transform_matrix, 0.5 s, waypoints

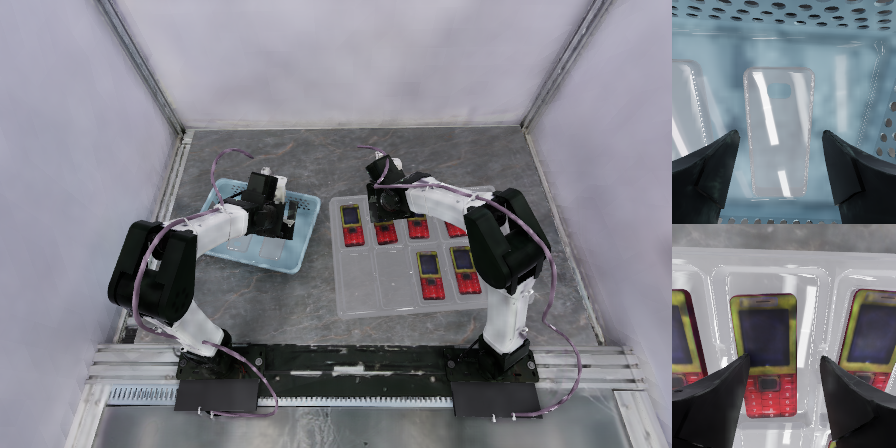R 388 -100 34, 50 0 -87, 10 -99 5, 63. L 341 213 30, 49 -9 -87, -19 -98 0, 80. Camera -111 18 857, 50 3 -87, 1 -100 -3
right matrix: 0.864 0.096 0.495 0.388 0.111 -0.994 0.000 -0.100 0.492 0.054 -0.869 0.034; gripper: 0.063
left matrix: 0.852 -0.185 0.489 0.341 -0.161 -0.983 -0.092 0.213 0.498 0.000 -0.867 0.030; gripper: 0.080

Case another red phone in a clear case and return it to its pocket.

right matrix: 0.867 0.105 0.487 0.389 0.099 -0.994 0.038 -0.089 0.488 0.015 -0.873 0.051; gripper: 0.064
left matrix: 0.859 -0.187 0.476 0.340 -0.164 -0.982 -0.089 0.214 0.484 -0.001 -0.875 0.025; gripper: 0.081
